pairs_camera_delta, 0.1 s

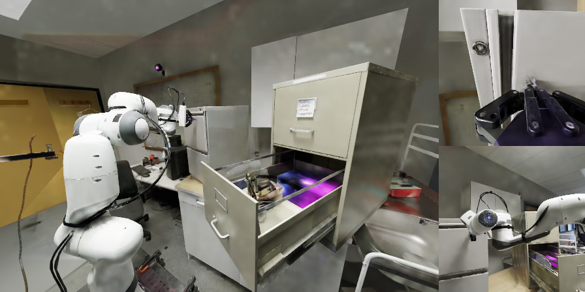R -194 -206 1088, 67 -4 74, -8 99 13, 0. Camera 639, -5 -97 -24

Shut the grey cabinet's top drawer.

position x=+20 y=-12 z=+17 rotation rx=+1.5 ry=+0.6 rz=-0.5 grip=+1
